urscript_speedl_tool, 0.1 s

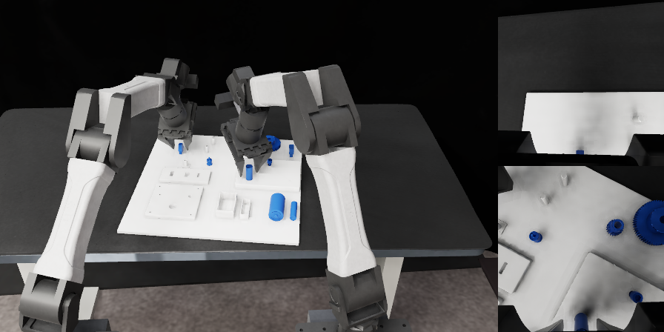R -2 731 980, -16 91 39, 92 -1 40, 38. L -176 748 1105, 8 80 59, 99 0 -13, 34. Camera 776, 0 59 81, 100 0 0

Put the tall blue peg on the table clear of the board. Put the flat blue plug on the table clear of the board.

speedl(in_tool([-0.002, -0.016, 0.006, 0.03, -0.02, -0.08]), a=5) # right
rq_move(255) # right
speedl(in_tool([0.000, 0.000, 0.000, 0.00, 0.00, 0.00]), a=5) # left
rq_move(137) # left
